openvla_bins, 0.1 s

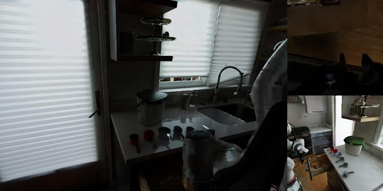R 177 455 478, 5 98 17, -86 13 -50, 35. Camera 543, 3 -96 -29

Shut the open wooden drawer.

127 134 133 130 129 129 99
